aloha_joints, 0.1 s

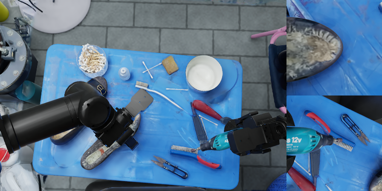R joints -44 -86 90 -132 -4 22 39, 201 -249 137, -7 35 -93, 98 21 1, 45. L joints -47 26 -90 -90 99 61 50, 252 63 6, 0 0 -100, -75 -67 0, 91. Camera 171 -3 1089, 17 -1 -98, -7 -100 0
[-0.823, 0.459, -1.562, -1.571, 1.728, 1.068, 0.881, 0.97, -0.766, -1.500, 1.576, -2.307, -0.065, 0.382, 0.689, 0.48]

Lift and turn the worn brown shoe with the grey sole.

[-0.823, 0.459, -1.562, -1.571, 1.728, 1.068, 0.881, 0.52, -0.766, -1.500, 1.576, -2.307, -0.065, 0.382, 0.689, 0.00]
